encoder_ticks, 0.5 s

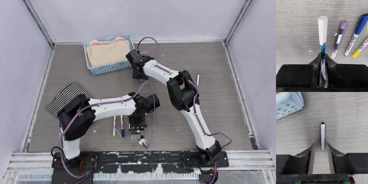R joints 36 139 114 -39 20 35, 463 -10 24, 53 -3 -85, -6 -100 -1, 34. L joints -61 109 73 -54 0 117, 201 10 42, 1 0 -100, -4 100 0, 8. Camera -159 -9 949, 49 1 -87, 0 -100 -2
2460,3634,3345,1603,2277,2450,34,1352,3286,2875,1439,2048,3378,8

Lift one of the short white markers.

2461,3645,3341,1605,2279,2452,0,1352,3291,2871,1447,2048,3376,0
